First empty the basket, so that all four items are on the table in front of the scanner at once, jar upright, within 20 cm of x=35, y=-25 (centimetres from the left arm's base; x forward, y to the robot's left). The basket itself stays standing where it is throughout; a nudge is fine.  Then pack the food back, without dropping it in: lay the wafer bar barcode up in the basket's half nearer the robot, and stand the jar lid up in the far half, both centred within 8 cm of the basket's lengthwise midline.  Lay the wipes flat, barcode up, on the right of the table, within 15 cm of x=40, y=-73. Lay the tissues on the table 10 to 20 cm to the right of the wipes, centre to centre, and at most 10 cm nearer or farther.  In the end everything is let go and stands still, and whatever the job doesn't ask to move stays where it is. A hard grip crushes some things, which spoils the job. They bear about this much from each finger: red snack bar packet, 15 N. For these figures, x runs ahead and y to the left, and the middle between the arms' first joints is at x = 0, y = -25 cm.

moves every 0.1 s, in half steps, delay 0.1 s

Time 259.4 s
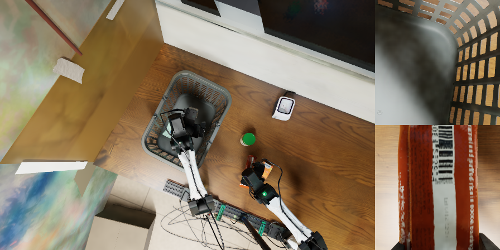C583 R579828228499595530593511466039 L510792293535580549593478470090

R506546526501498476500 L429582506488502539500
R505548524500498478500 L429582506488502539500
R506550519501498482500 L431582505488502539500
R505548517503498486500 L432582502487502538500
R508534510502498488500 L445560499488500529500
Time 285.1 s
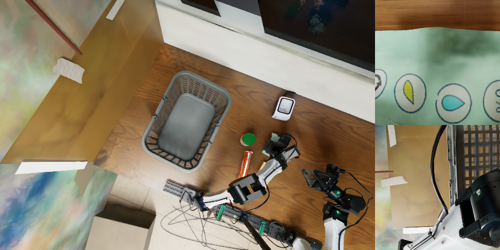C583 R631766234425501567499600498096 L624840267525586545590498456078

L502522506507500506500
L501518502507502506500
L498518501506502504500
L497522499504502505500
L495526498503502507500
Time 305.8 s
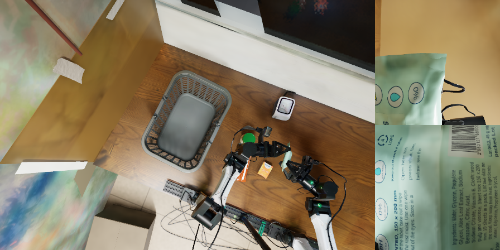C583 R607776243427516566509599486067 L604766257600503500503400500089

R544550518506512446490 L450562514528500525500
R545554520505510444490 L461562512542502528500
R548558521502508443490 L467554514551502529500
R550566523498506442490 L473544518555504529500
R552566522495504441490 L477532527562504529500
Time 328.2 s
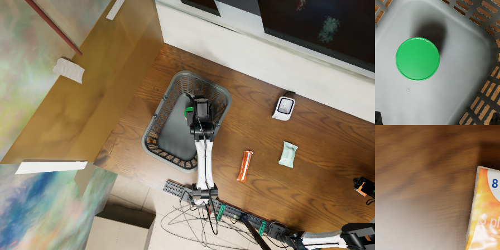C583 R730830213509596525588504452095 L516781298497592540600500508063

R458458519500502494500 L552414459519504503500
R455458523499502492500 L553420456517504504500
R450460525499502492500 L559432450515506505500
R447460528499502492500 L559438450515506505500
R448460526501504491500 L560450447513506505500
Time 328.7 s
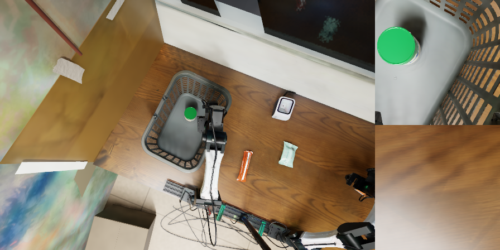C583 R719829218506597523589505455095 L528771291497589545600503501063

R450462525501504491500 L559462443509506505500
R452462524501504491500 L558480441503506507500
R452464526503504490500 L555492440500506506500
R450468525503504490500 L554502443500506506500
R450468525503504490500 L552504442502504506500
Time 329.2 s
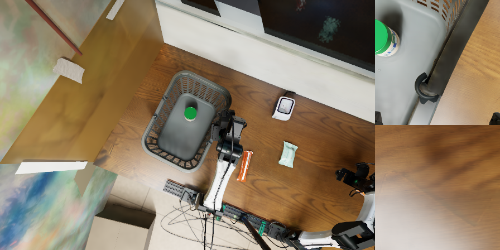C583 R706828224505598521590505458095 L542770281498589546599507492063

R450468525503504490500 L551508445502504504500
R450468525503504490500 L550512447502504504500
R450470525503504492500 L547518450501504502500
R450470525505504491500 L546524453500504500500
R450472525504506490500 L543528456500504500500
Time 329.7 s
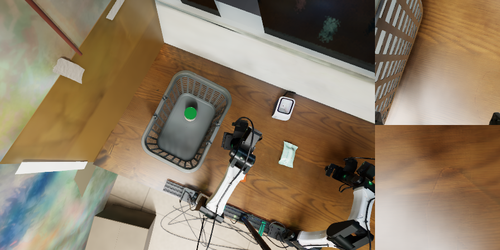C583 R693829230504598520592505461095 L554777271497591542598511484063

R450472525504506490500 L543530456499504498500
R450472525506506489500 L542534459499502498500
R452474524507504491500 L538538461497502497500
R452474524507504491500 L536540461497502497500
R452474524507504491500 L536542461497502497500
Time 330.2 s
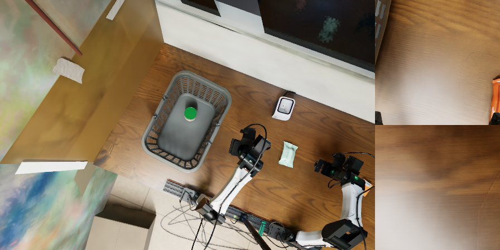C583 R680830236504598520593504463095 L563788264497593537597511479063

R450474525507506491500 L536544461496502495500
R450474525509506490500 L536546461496502495500
R452474526509506490500 L534548462493502494500
R452474524509506490500 L536550461493504494500
R452474526511506491500 L538552461491504493500
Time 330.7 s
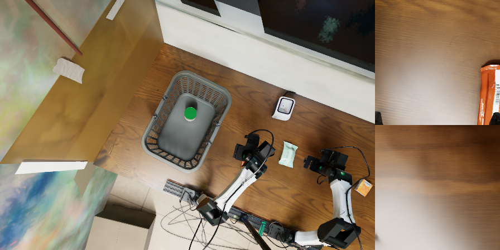C583 R667831241505598521594503466095 L569800258498594533596511475063

R452474526511506491500 L539556458491504493500
R452474524511506491500 L539562458489504494500
R452474524511506491500 L539566458487502495500
R450474525511506491500 L537570459485502495500
R454474525511506491500 L535566460485502495500
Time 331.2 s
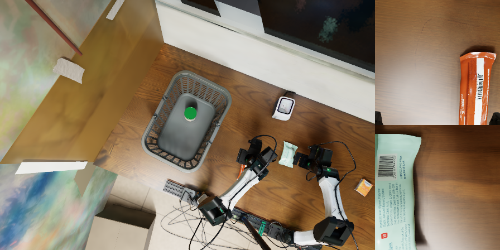C583 R654832246506597524595502468095 L576813252502596529596507471063

R473474518510506492500 L525546466490502496500
R479476517510506492500 L524540469490502497500
R481478517510506492500 L525536472492502497500
R482480518510506492500 L523538473492502497500
R483480516510506494500 L517534473492502497500
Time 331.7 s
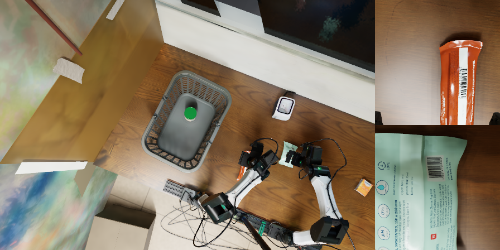C583 R646832249507596526595501470095 L581822248503597525595504469063

R488482513508506494500 L516526476492502497500
R494484511508506494500 L514522477492502497500
R495484509506506493500 L515520479493502499500
R495486509506506493500 L513520479495502498500
R495486509506506493500 L513520479495500498500
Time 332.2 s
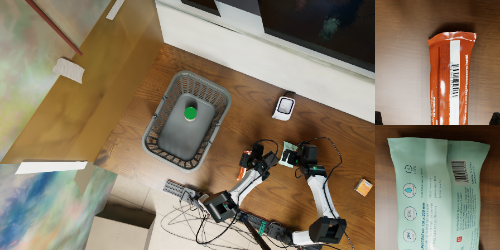C583 R642831251508596528595501470095 L582826246505597523595503468063

R496488510506506493500 L513520479495500498500
R499488509507506495500 L512516482495500498500
R503488507507506495500 L510512483
R507488506504506494500 L507506484
R506490504504506494500 L507504486
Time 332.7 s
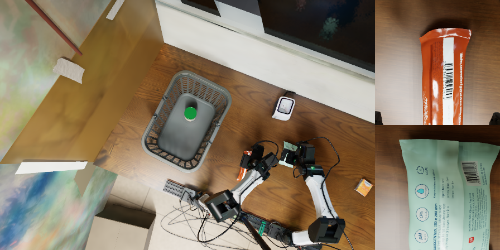C583 R641831252508595529595501470095 L583828245505597522595503469063

R506490504504506494500 L507504486
R508490503504506494500 L507504486
R508490503503504497500 L504504490
R505490502 L502502495
R503492501
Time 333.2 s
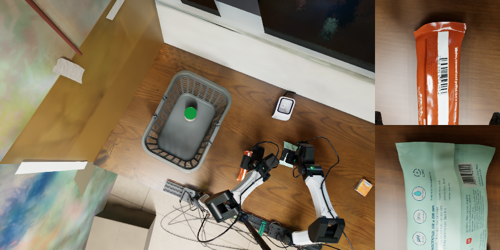C583 R641831252510595530595500468095 L584828243505598521595501468063

R501492502
R501492502
R501492502
R501492502
R501492502
R499492503
R499492503
R499494503
R501494502
R499496503
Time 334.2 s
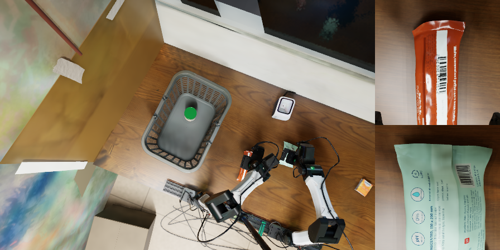C583 R642830252511595530595500468095 L584828243506598520595501468063

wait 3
R501508502 L497510493
R502516506 L496520484
R505536507 L489536472498498501500
R506554504 L486542467
R503560492494500500500 L487528475
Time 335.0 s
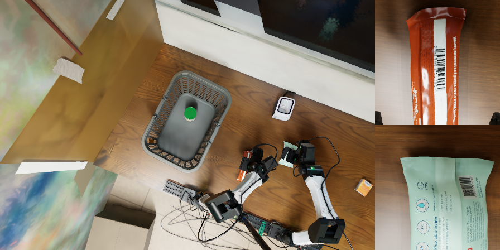C583 R642829256511593536595501468095 L583835239505598520595501467063

R503576481487500501500 L494524485
R502582480485500500500 L500524496503494497500
R502582480485500500500 L497528497
R503576477485500500500 L492528497
R502568478486500502500 L493524499
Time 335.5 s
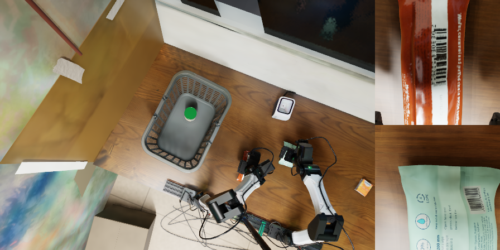C583 R642835256511593536595501468095 L582841237506598520595500469063

R502564480487500501500 L496518502
R502562480487500501500 L496516502
R502564478486500502500 L496516502
R502564478486500502500 L496518502
R502564478487500501500 L496518502
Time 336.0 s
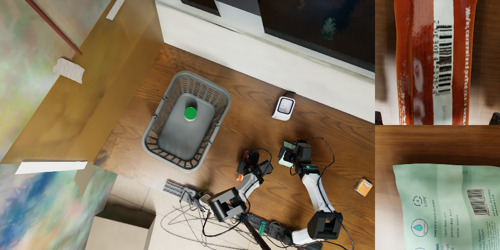C583 R642839256511593536595501468095 L582845237506598520595500469063

R501558476487500501500 L496512502
R503552475487500501495 L496504502503498501495
R502548478487500501495 L497500503503498501495
R502548478487500501495 L497498503503498501495
R502548478487500501495 L498498505503498501495
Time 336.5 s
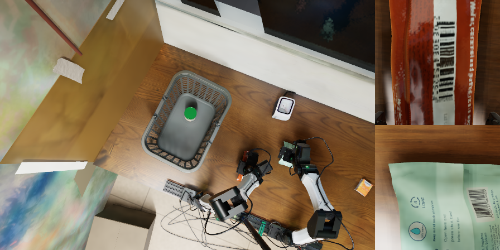C583 R642840256511593536595501468089 L582846236506598519595500469057

R502548478487500501495 L498498505503498501495
R502540480487500501495 L498498505503498501495
R502522488494500500495 L498498505503500501495
R503506497497500499495 L497498503503500501495
R502502499500500500495 L499498503501500502495
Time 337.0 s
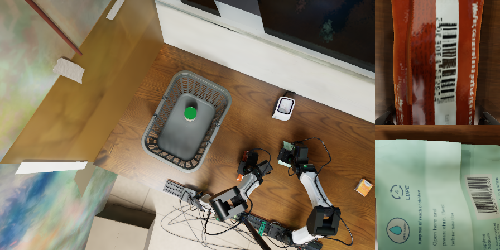C583 R642846253511594531595500467080 L582846237505598520595501470048

R502500499500500500495 L501498502500500500495
R502500499500500500495 L501498502500500500495
R500500500500500500495 L500500500500500500495
R500500500500500500495 L500498500500500500495
R500500500500500500495 L500498500500500500495
